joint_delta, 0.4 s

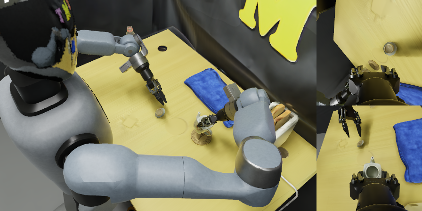R joints 27 55 -77 72 52 -26 -57, 514 -55 107, -14 50 -85, 98 -6 -20, 62. L joints 18 -27 30 -91 105 -45 -40, 442 134 113, 7 -81 -58, 59 50 -63, 65. Camera -30 -500 1026, 37 53 -76, 82 -57 -1

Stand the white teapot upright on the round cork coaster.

R548540431576449436606459 L130508922446252487744484
